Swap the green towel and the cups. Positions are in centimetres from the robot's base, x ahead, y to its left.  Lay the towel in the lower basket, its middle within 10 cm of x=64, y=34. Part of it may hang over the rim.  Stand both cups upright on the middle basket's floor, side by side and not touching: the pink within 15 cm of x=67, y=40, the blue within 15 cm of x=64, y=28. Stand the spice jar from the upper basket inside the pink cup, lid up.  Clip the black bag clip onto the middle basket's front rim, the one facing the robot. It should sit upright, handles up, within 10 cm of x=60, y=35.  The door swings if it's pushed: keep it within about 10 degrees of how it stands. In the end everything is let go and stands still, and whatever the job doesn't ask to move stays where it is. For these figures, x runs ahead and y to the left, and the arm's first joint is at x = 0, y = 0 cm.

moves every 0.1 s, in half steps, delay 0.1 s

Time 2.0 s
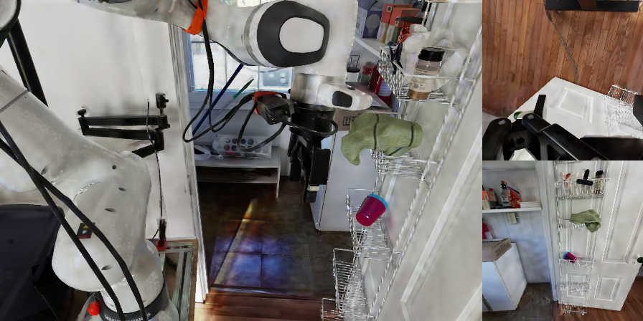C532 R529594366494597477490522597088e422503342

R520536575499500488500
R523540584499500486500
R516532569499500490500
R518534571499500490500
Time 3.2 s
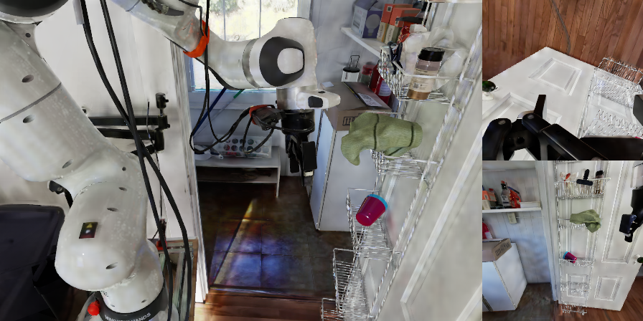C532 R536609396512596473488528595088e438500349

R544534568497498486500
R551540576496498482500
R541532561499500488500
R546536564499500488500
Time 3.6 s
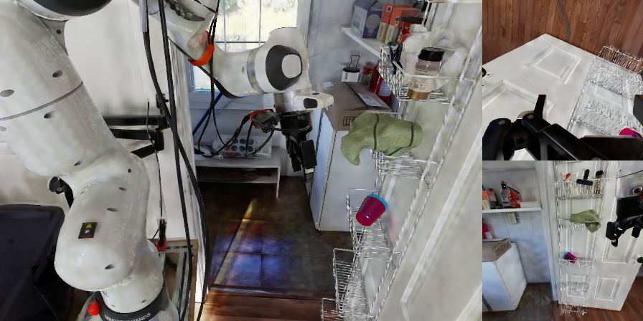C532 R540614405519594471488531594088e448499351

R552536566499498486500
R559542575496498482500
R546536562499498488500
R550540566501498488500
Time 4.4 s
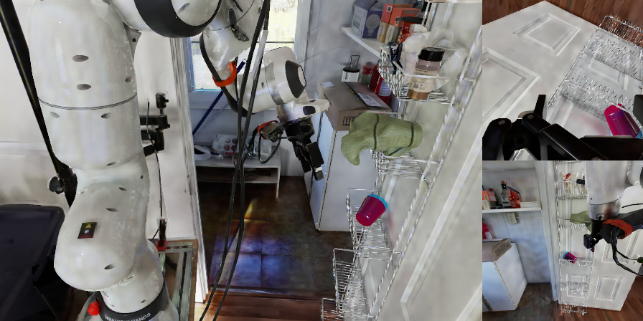C532 R553625421534589469488536592088e472504357

R556542563497498484500
R564544565494498480500
R553538552495500484500
R555542552495500484500
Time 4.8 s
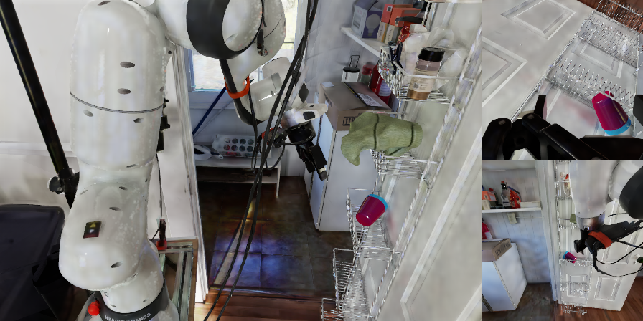C532 R560631430542586470488538592088e483510361

R561542553494498482500
R565542557492498481500
R554536550493500485500
R550534546495500484500
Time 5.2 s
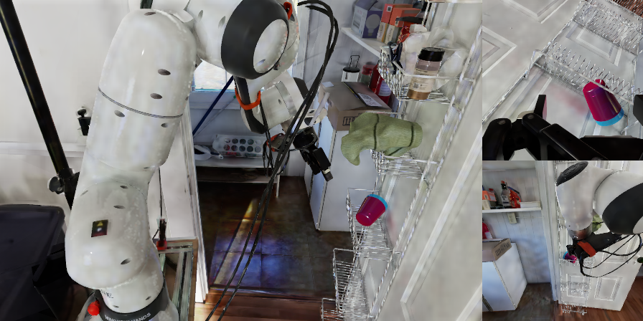C532 R567637437549582470488540591088e491516366

R548530540495500484500
R545524534495500484500
R541520529495502486500
R534516525495502488500
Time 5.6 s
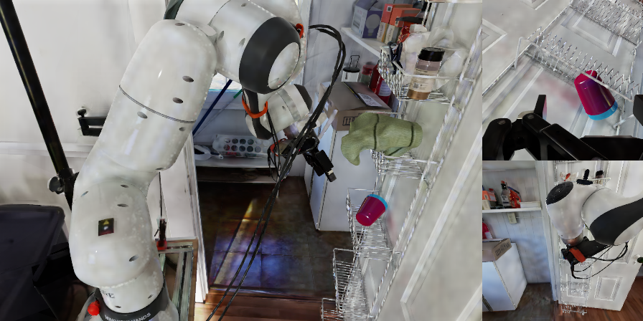C532 R571642442554579470489542590088e496522371

R530512522495502490500
R528508518497502490500
R525506516497502490500
R525506514497502490500
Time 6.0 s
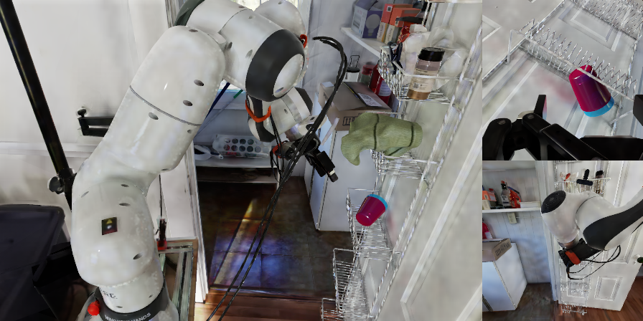C532 R574644445555577470489543590088e498525374

R523506512495502490500
R519504508495502492500
R515502507495502492500
R512500503497502494500
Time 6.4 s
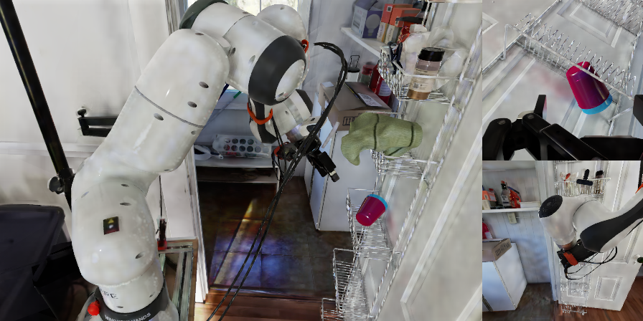C532 R576645446557576469490544589088e499527375

R512496501497502494500
R512496499497502494500
R512496499497502494500
R508498499497502494500
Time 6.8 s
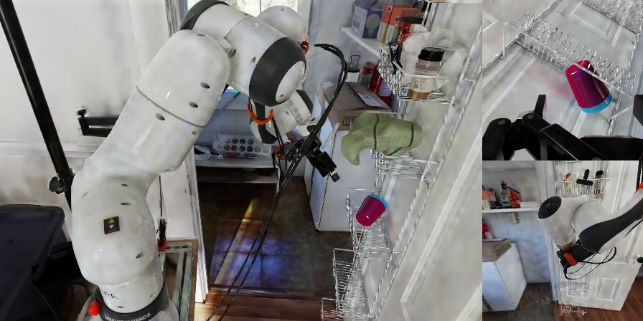C532 R577645446558576469490544589088e499528376

R504500502
hold
hold
hold
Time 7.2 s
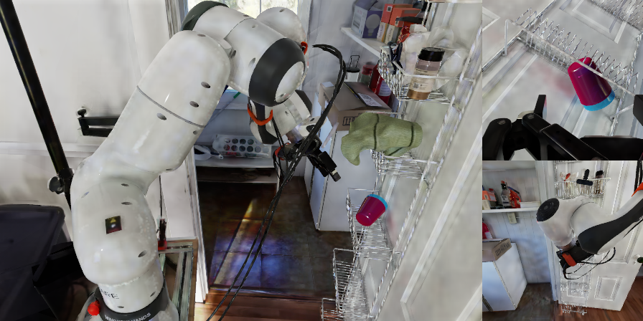C532 R577645447559574468492545589088e499528377

hold
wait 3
R516506505490498505500
R533514511483494508500
R548524520475492512500
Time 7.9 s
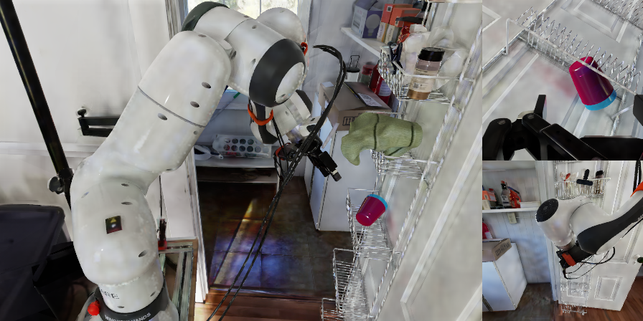C532 R579645446559573466492547588088e500531378

R557532527469490515500
R559536531469490519500
R557540531469490519500
R557538531470492521500
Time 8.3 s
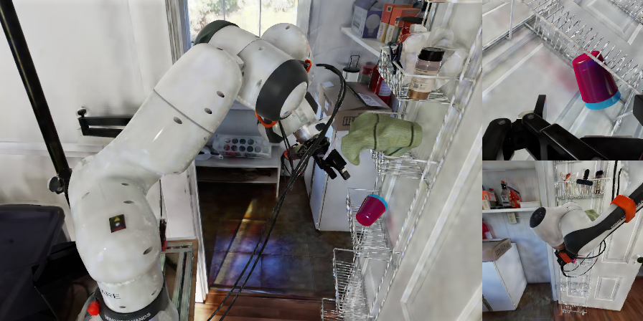C532 R587648449558570458486559580088e503540384

R557538529472492521500
R567542528470490523500
R577546528468490525500
R568544524474492524500
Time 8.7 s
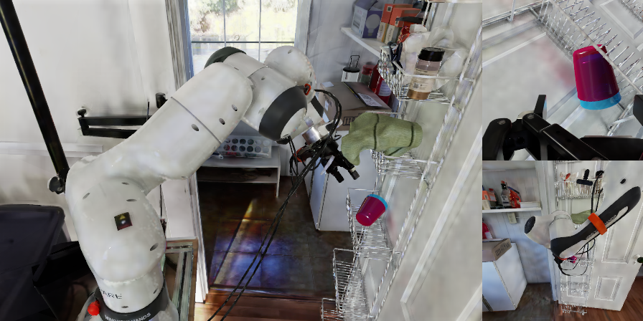C532 R596651452556566450478570569088e506554391

R566548516482492524500
R559546507488492523500
R554540499492492523500
R540528499496494518500
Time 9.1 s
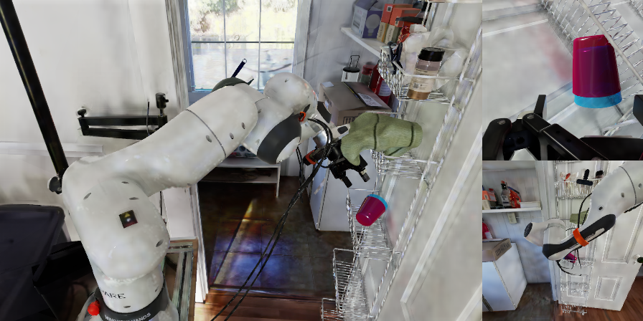C532 R606658452552566447469573561088e506570396

R532524495502496518500
R522520494505496516500
R517518492505494516500
R517518490507494515500
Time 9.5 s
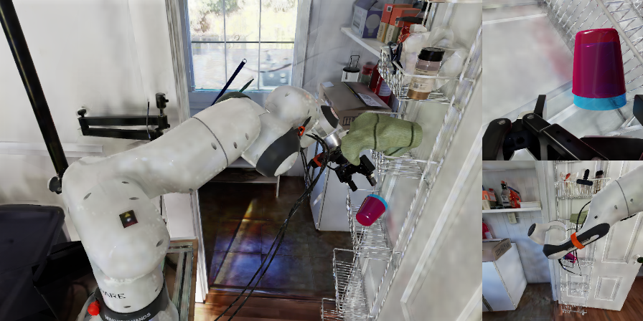C532 R609660451551568447467572560088e507575396

R519520492509492515500
R520522494511492513500
R518522494511492513500
R512524495509492515500
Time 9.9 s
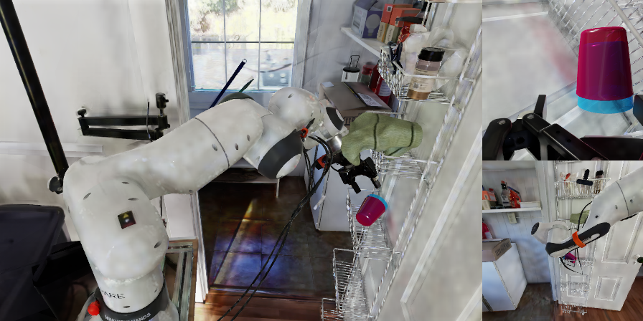C532 R612661449550570448465571561088e508575394

R506520499509492513500
R500516504507494513500
R497514506507494511500
R497514508507494511500
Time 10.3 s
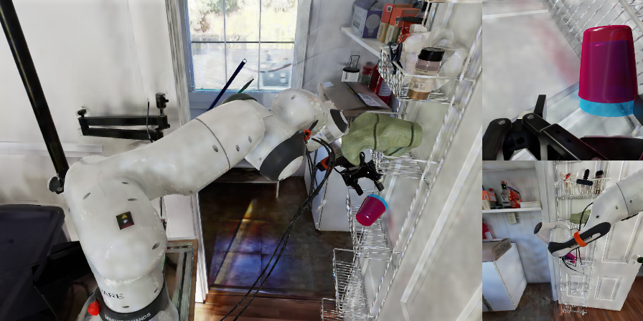C532 R613662448549571449464570562088e509575393

R497512508507494511500
R497512508507494511500
R498510504505496508500
R500506500504496506500
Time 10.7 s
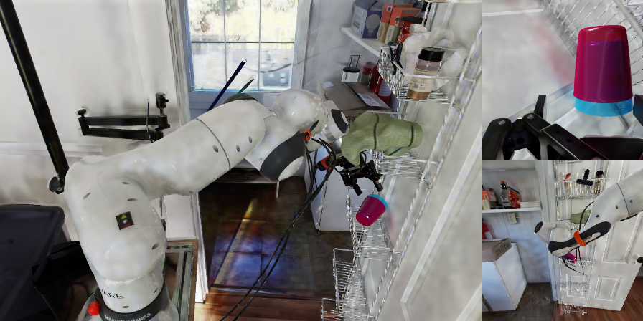C532 R613663449548573451460567563088e510575393

hold
hold
R496494498
R496492500
